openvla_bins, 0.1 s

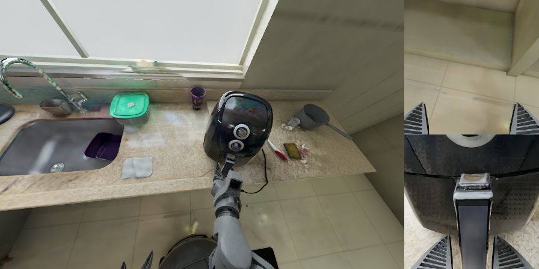R 106 164 572, 14 -29 95, 95 30 -5, 60. L -318 624 601, -21 2 98, 95 -22 21, 119. Base. Camera 625, 10 -49 -86

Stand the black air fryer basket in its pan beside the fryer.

130 127 129 126 128 129 128 128 128 128 128 128 128 253 128 128 128
